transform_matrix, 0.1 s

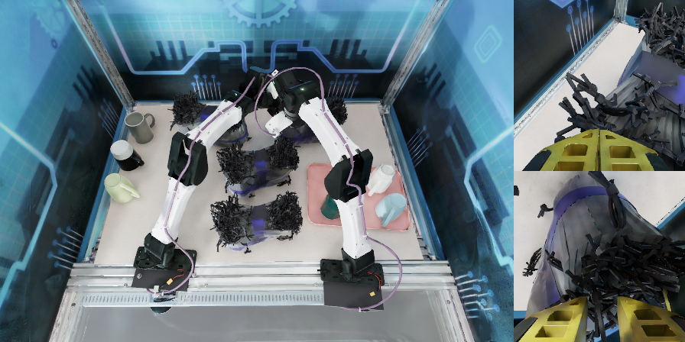R 468 -94 209, 50 -9 -86, 66 68 32, 19. L 544 -65 208, 50 -72 -49, -82 -57 0, 0. Camera -197 -9 963, 50 3 -86, 7 -100 0
right matrix: -0.556 0.665 0.499 0.468 0.732 0.676 -0.086 -0.094 -0.394 0.317 -0.863 0.209; gripper: 0.019
left matrix: 0.276 -0.824 0.496 0.544 -0.405 -0.567 -0.717 -0.065 0.872 -0.003 -0.490 0.208; gripper: 0.000

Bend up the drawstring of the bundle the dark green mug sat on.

right matrix: -0.560 0.668 0.490 0.462 0.726 0.681 -0.099 -0.095 -0.400 0.301 -0.866 0.214; gripper: 0.018
left matrix: 0.290 -0.819 0.495 0.542 -0.418 -0.573 -0.705 -0.064 0.861 -0.002 -0.508 0.207
